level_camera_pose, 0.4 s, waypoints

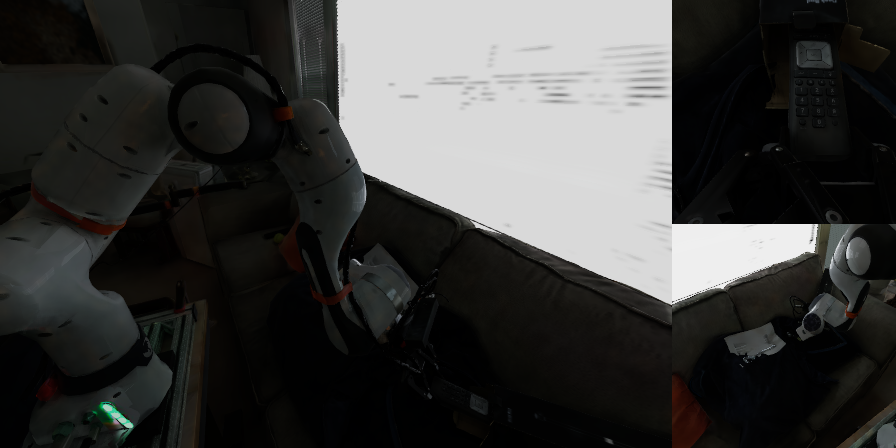R 213 610 371, 61 71 -35, -49 -1 -87, 52. Camera 969, -1 46 89, 100 2 0
R553653343561571465451499413052

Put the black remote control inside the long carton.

R561654338565567463451500413012
